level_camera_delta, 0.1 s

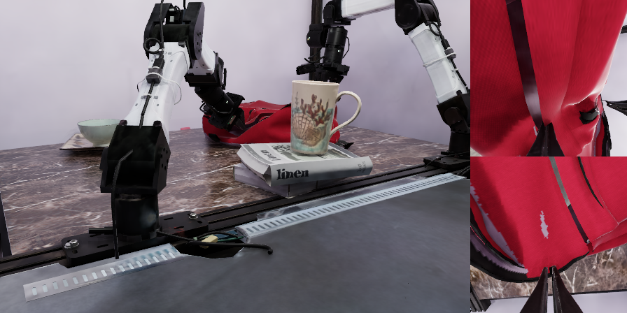R 274 137 1275, -17 98 -13, -37 6 93, 9. L 16 216 1172, 50 65 57, 52 -75 41, 0. Camera 269, 0 25 97, 100 1 0

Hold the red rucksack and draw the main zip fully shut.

R500500501500500500491 L509515512502501500500
